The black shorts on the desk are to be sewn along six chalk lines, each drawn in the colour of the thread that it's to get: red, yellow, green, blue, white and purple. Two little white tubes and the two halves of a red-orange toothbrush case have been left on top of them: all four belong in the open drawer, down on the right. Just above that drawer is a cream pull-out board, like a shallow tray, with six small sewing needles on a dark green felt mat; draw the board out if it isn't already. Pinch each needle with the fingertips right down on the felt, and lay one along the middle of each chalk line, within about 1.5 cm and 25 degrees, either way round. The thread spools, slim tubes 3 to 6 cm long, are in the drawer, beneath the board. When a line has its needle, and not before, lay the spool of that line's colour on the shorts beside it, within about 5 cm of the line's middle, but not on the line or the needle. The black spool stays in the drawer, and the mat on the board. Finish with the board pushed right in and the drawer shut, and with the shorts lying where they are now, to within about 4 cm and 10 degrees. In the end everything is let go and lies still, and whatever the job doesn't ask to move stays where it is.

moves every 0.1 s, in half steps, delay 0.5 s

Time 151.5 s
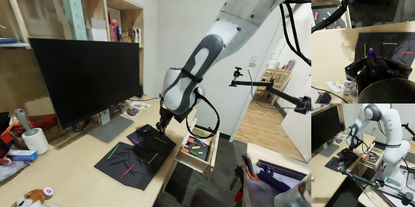C527 R512612381491599506442499418012e574463326

R477564520501508499490
R485550516503506500490
R485540514504506501490
R485534511503506503490
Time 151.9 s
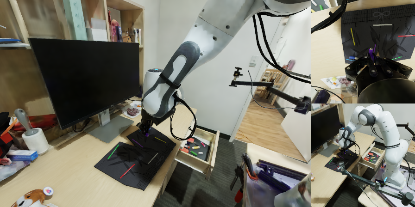C527 R489616381489599508436499423012e563472326

R486524509503506503490
R486518509504504504490
R488510508504504504490
R488506508504504504490
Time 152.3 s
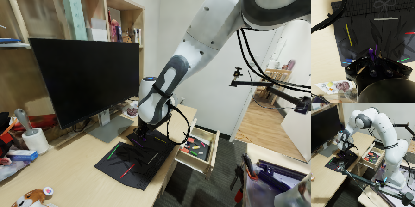C527 R488624382491599507436500423012e558478328

R489506506503506503490
R489506506503506503490
R490506505
R492506503
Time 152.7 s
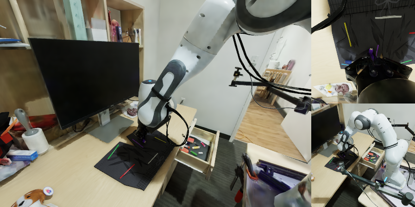C527 R488627383491599507436500424012e557480329

R496504502
hold
hold
hold
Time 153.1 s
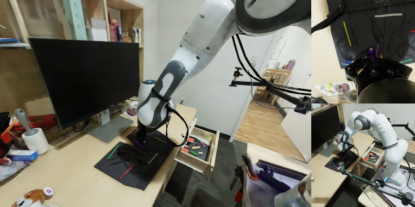C527 R487627383490599508434500424012e557481329

hold
R501502499500498500515
R501502499500498500515
R506478500500498500515
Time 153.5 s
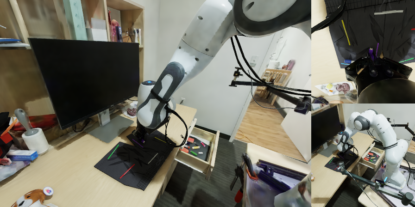C527 R486627384490599509434500425012e556481329

R507452501500500500507
R531432504500494500500
R558418504499488499500
R609430503497478495500
